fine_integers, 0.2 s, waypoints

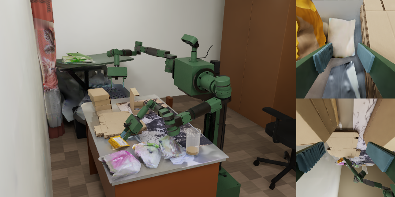R 453 -373 214, 12 47 -88, -99 10 -8, 86. L 544 107 17, 64 -1 -76, -1 -100 0, 50. Camera 944 1676 876, -32 -88 -34, -94 34 0
45278,-37257,21390,-18225,19837,3804,8597,54372,10654,1670,29461,-149,10762,5038

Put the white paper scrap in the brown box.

45267,-37251,21397,-18230,19830,3812,8598,54416,10635,1671,29447,-170,10797,4816
